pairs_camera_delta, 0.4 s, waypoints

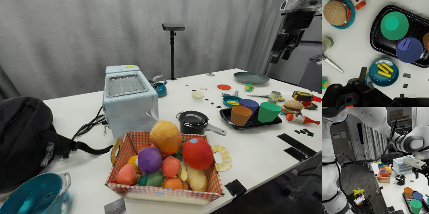R 474 -182 524, 5 84 55, -86 32 -41, 88. Camera 403, -3 -85 -53

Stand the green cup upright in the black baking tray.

position x=-3 y=+1 z=-12 rotation rx=-1.2 ry=-0.4 rz=+0.9
